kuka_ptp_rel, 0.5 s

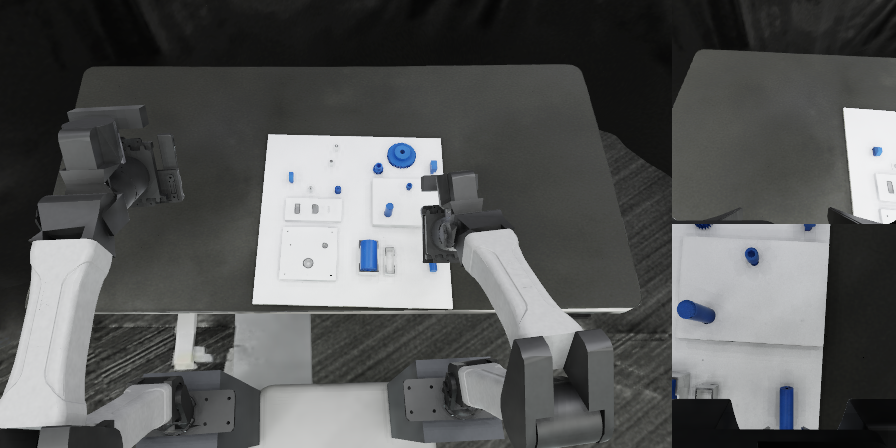R joints 5 78 46 -37 1 5, 250 -232 51, 37 0 -93, -2 -100 -1, 27. L joints 0 73 72 -41 0 -1, 339 249 225, 74 0 -67, 1 -100 1, 73. Camera -39 -22 909, 39 -2 -92, -5 -100 1

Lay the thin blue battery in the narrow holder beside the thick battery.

R: PTP_REL {A1 -0.15, A2 5.01, A3 1.42, A4 0.15, A5 0.05, A6 0.20}
R: GRIP(26.5)
